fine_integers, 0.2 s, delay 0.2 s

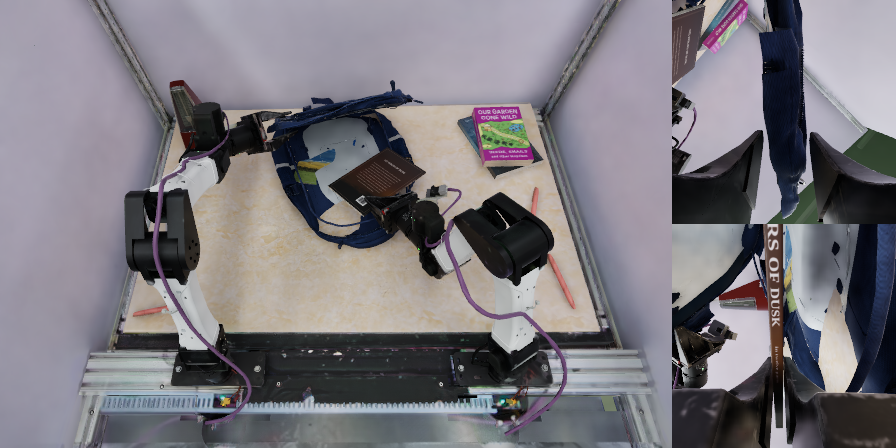R 392 -42 80, 85 48 -24, -21 -12 -97, 7. L 509 157 234, 60 -75 -27, 65 26 72, 40. Camera -151 17 956, 48 3 -88, 0 -100 -3
39236,-4152,8020,-16241,9435,-7455,748,50949,15697,23436,14094,11918,-425,3977

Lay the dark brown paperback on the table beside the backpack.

37373,-10872,11317,-14813,11689,-9413,0,50951,15697,23440,14094,11916,-423,1492
